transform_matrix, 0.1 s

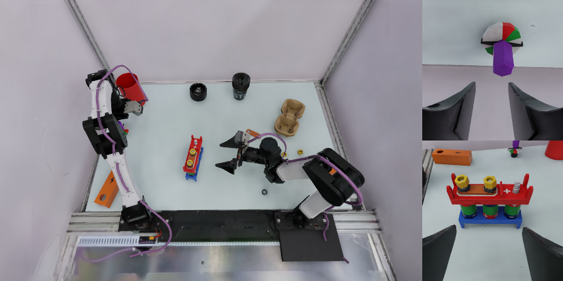R 231 5 150, 20 98 -4, 98 -20 0, 87. L 444 482 117, 3 2 -100, -100 -1 -3, 42. Camera -183 30 969, 51 1 -86, 0 -100 -2
right matrix: 0.012 0.979 0.204 0.231 0.038 -0.204 0.978 0.005 0.999 -0.004 -0.040 0.150; gripper: 0.087
left matrix: 0.010 -0.999 0.033 0.444 -1.000 -0.010 0.017 0.482 -0.016 -0.033 -0.999 0.117; gripper: 0.042

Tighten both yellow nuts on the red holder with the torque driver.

right matrix: 0.012 0.979 0.205 0.231 0.038 -0.205 0.978 0.005 0.999 -0.004 -0.040 0.150; gripper: 0.088
left matrix: 0.002 -1.000 -0.009 0.434 -1.000 -0.002 0.000 0.479 0.000 0.009 -1.000 0.117; gripper: 0.044
